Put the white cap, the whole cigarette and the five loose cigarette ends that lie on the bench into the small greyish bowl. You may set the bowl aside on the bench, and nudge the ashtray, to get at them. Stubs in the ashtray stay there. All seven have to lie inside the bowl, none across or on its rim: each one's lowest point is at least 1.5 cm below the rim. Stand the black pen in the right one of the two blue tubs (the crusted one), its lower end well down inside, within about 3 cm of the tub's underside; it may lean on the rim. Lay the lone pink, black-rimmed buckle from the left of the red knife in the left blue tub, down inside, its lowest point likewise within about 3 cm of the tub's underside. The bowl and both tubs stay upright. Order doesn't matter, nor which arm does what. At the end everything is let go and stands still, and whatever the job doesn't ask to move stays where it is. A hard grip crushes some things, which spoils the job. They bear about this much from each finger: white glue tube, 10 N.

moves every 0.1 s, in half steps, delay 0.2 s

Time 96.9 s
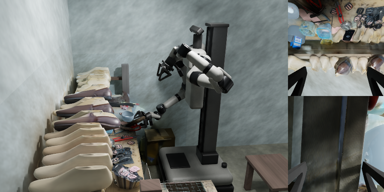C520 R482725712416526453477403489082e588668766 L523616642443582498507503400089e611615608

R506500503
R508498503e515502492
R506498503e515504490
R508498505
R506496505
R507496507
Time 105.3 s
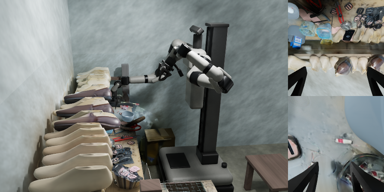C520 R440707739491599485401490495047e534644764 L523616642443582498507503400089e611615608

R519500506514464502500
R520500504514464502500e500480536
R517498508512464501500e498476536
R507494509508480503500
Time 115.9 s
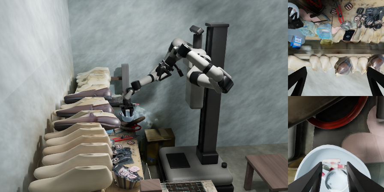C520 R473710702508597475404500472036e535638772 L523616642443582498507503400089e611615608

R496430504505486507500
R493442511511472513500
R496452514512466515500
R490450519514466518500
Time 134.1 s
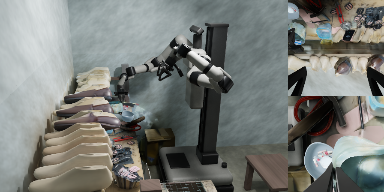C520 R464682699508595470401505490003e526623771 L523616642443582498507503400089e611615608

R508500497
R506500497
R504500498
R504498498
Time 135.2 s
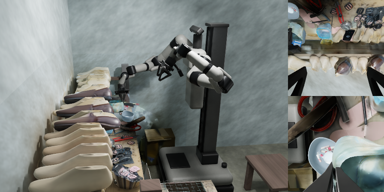C520 R465682701510595471401507489003e526622773 L523616642443582498507503400089e611615608

R497502528
R495498528498496502498
R492498533498496502498
R492498533500496502498e504484521
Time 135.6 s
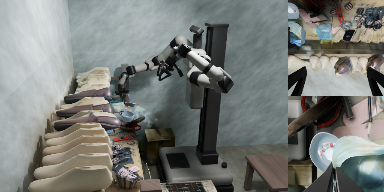C520 R466683704512595472402508484003e527621775 L523616642443582498507503400089e611615608

R495498528e502482518
R489496529500496502498
R488502533500496502498
R492506535
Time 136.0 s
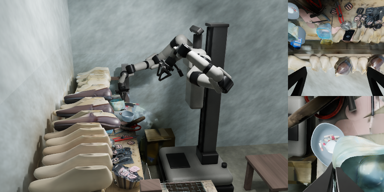C520 R465682710514595471402508480003e528619780 L523616642443582498507503400089e611615608

R490504535500498502498
R490504535
R490504535500498502498
R492504531
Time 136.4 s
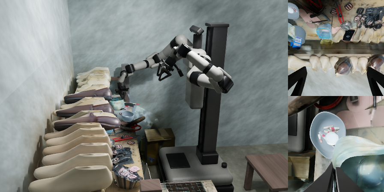C520 R464683715514595472403507478003e529617782 L523616642443582498507503400089e611615608

R493508529500498500498
R491510529e501490508
R490514531498498500498e501490506
R488512533
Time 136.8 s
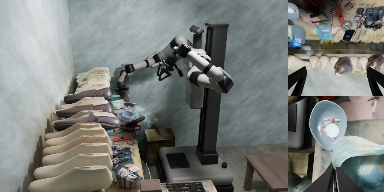C520 R463684720514595473403507475003e530617784 L523616642443582498507503400089e611615608

R487512527500496504498
R489514525
R490512521
R490516513
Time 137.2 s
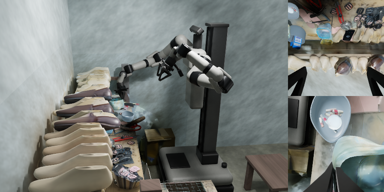C520 R463687726516595472404508472003e530616786 L523616642443582498507503400089e611615608

R489520505
R490522501500500504498
R490520497
R491514493
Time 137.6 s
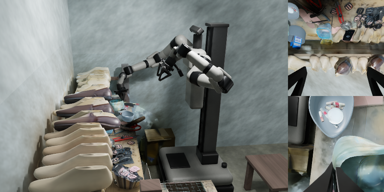C520 R463691729517595473404509473003e531617786 L523616642443582498507503400089e611615608

R491514495
R490514499500498504498
R491512495
R491510495
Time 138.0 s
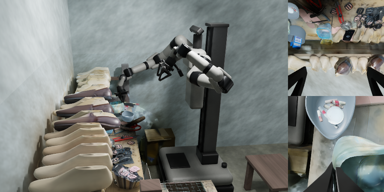C520 R463694728517595473404509472003e531619784 L523616642443582498507503400089e611615608

R491508495
R491508495
R491508495
R491508495
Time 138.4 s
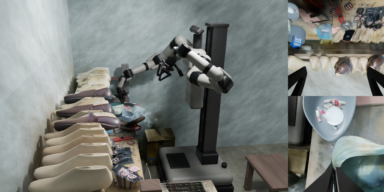C520 R463696728518595473405510471003e530620783 L523616642443582498507503400089e611615608

R491508495
R490508497
R490506497
R492506497
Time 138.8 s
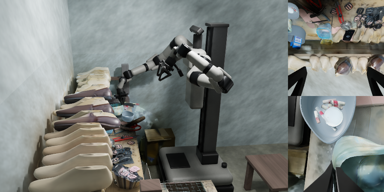C520 R463698727517595473405510472003e530621782 L523616642443582498507503400089e611615608

R491506495
R491508495
R492508495
R492504497
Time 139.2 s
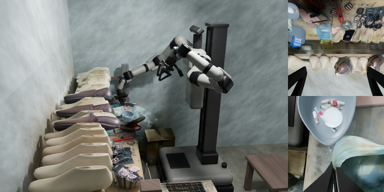C520 R463699726517595473405509472003e530621782 L523616642443582498507503400089e611615608

R490502499
R490500499
R492500499
R492498499
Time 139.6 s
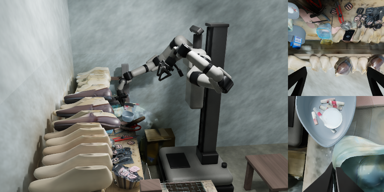C520 R463701726517595473405509471003e530622781 L523616642443582498507503400089e611615608

R492498501
R494500501
R496500502
hold
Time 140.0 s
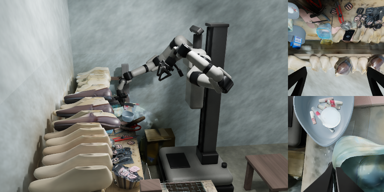C520 R462701726516595473404509472003e530622781 L523616642443582498507503400089e611615608

hold
R497504488
R494510477
R498508480
R498506484
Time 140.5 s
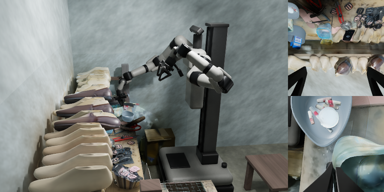C520 R461701725515595473404507472003e530623780 L523616642443582498507503400089e611615608

R496508483
R498510482
R502512484
R501512492
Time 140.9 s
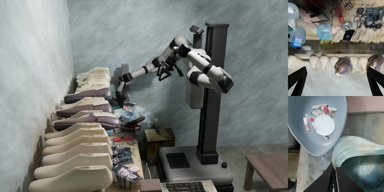C520 R460702721515595473404507471003e529624777 L523616642443582498507503400089e611615608

R502512498
R504510502500502498516
R504508502500502498516
R504506502500502498513
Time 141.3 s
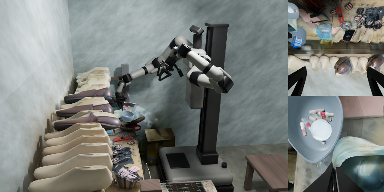C520 R460703719515595472404507471004e528625775 L523616642443582498507503400089e611615608

R502504502
R502504500
R502504500
hold
